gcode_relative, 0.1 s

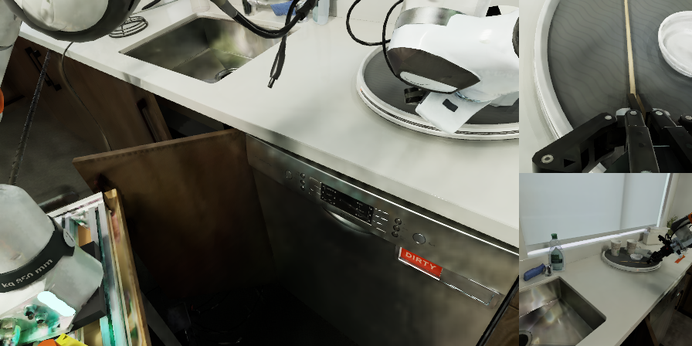R 767 -50 792, 32 67 -67, 90 -43 1, 4. Camera 274 -494 1207, 20 72 -67, 90 -41 -17

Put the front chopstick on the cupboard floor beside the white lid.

G91 G1 X-6.4 Y3.5 Z9.3 A-0.1 B0.1 C0.4 S0.4
